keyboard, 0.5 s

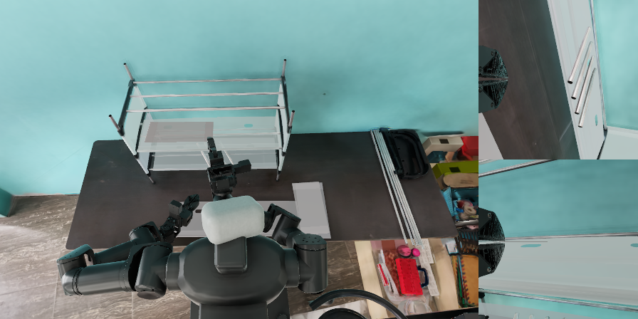R -153 1021 686, -27 22 94, -3 97 -24, 2. L -228 1248 512, 37 41 84, 91 0 -40, 0. Camera 1360, -2 87 50, 100 2 0

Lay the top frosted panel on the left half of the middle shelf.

R> a5 f9 w4 i1 l1 x2
